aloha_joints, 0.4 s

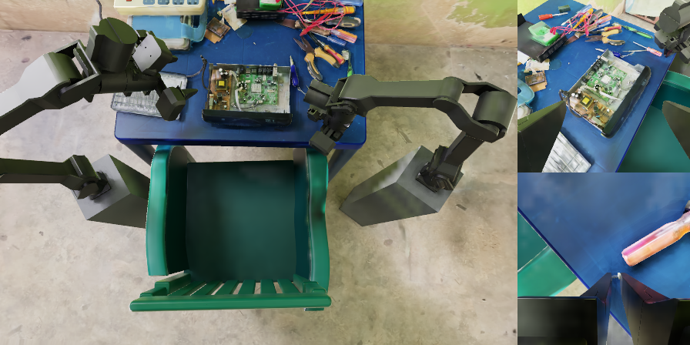R joints 12 104 63 -50 -1 12, 139 -204 12, -1 -1 -100, 78 -63 0, 6. L joints 1 71 73 -44 1 1, 186 173 268, 38 -64 -67, -86 -51 -1, 86. Camera -176 10 897, 22 0 -98, -2 -100 -1
[0.013, 1.240, 1.272, -0.767, 0.013, 0.024, 1.00, 0.213, 1.813, 1.102, -0.868, -0.009, 0.204, 0.07]

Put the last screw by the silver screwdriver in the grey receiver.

[0.013, 1.240, 1.272, -0.767, 0.013, 0.024, 1.00, 0.211, 1.792, 1.145, -0.939, 0.000, 0.208, 0.02]
